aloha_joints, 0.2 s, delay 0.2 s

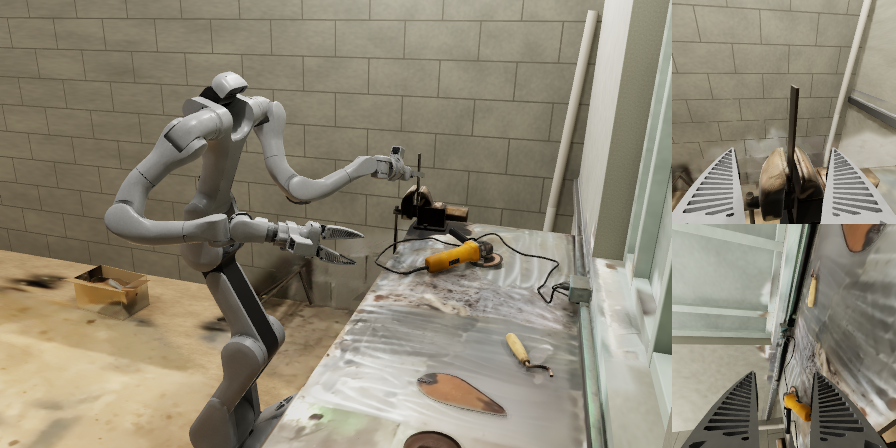R joints -111 -32 14 -137 122 -17 -20, 475 -155 254, 84 48 -26, -20 -17 -96, 73. L joints 49 -20 -41 -110 17 35 42, 434 713 253, 11 94 -31, 99 -11 1, 118. Camera 956 -1673 911, -32 88 -34, 94 34 0
[0.861, -0.341, -0.714, -1.920, 0.294, 0.607, 0.728, 0.99, -1.942, -0.566, 0.250, -2.385, 2.136, -0.288, -0.343, 0.61]

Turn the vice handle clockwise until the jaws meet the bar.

[1.161, -0.287, -0.709, -2.163, 0.089, 0.763, 0.542, 1.00, -1.942, -0.566, 0.250, -2.385, 2.136, -0.288, -0.343, 0.62]
